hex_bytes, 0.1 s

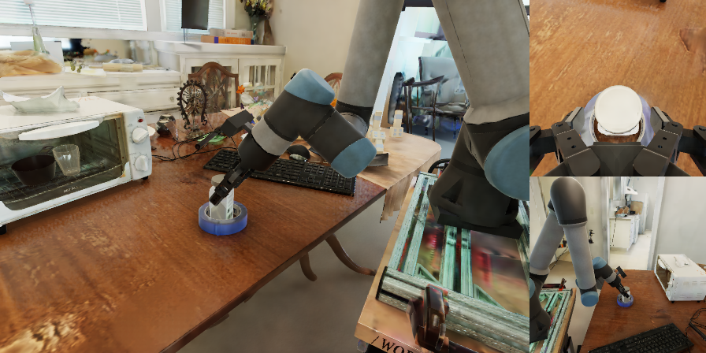R -71 311 588, -55 82 18, 32 0 95, 74. Camera 388, 2 42 91, 100 -6 0

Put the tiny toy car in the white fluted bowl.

8047FD78D8008008001D9
